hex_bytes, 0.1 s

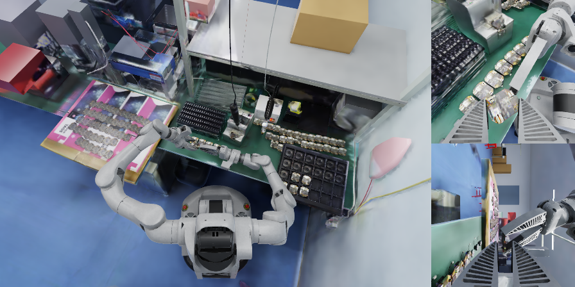R -91 1289 637, -96 1 29, -1 -100 0, 24. L -140 1280 652, 51 85 15, 29 -1 -96, 56. Camera 1406, 0 89 46, 100 1 0

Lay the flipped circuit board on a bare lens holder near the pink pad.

7FF7FB78A800800800CAC7F67DD80D8317E0784946
